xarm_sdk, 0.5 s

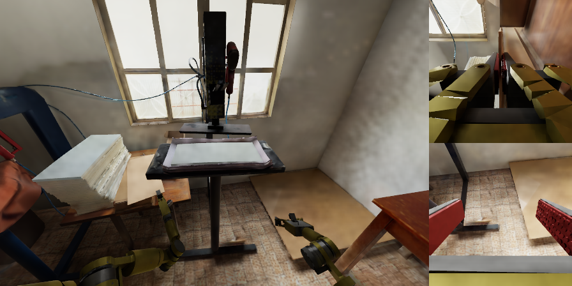R 564 -414 -13, 74 0 -67, 1 -100 1, 83. L 671 326 85, 86 51 0, 0 -1 -100, 3. Base. Camera 51 -1 790, 87 -1 -50, -1 -100 0
right.set_servo_cartesian([564.0, -413.6, -13.1, 178.8, -48.0, 1.5])
right.set_gripper_position(850)
left.set_servo_cartesian([671.0, 326.4, 84.9, -90.0, -0.4, -59.0])
left.set_gripper_position(30)
base.move(0.0, 0.0, 0.0)

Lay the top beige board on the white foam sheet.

right.set_servo_cartesian([563.9, -413.8, -13.2, 178.7, -48.0, 1.6])
left.set_servo_cartesian([662.5, 319.4, 118.6, -89.9, -0.3, -62.2])
left.set_gripper_position(0)
